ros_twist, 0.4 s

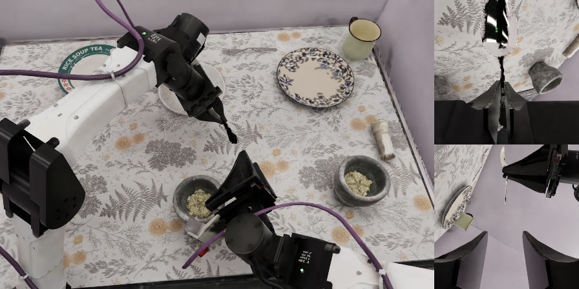R 250 -59 183, 90 31 -30, 11 51 85, 43. L 379 -9 147, 19 -43 -88, 43 -77 46, 6. Camera -11 -11 746, 47 1 -88, 2 -100 0

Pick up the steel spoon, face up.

right_twist: {linear: {x: 0.000, y: 0.000, z: 0.002}, angular: {x: 0.00, y: -0.01, z: -0.01}}
right_gripper: {position: 0.042}
left_twist: {linear: {x: 0.001, y: 0.003, z: 0.004}, angular: {x: -0.01, y: 0.00, z: 0.00}}
left_gripper: {position: 0.000}
